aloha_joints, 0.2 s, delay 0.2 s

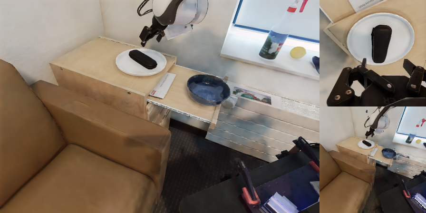R joints 1 53 13 -85 -3 165 -15, 803 179 116, 42 23 -88, -40 92 5, 85. Camera 73 427 468, 65 -29 -70, -35 -94 6
[0.016, 0.921, 0.225, -1.486, -0.059, 2.875, -0.263, 1.00]

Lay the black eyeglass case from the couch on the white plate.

done
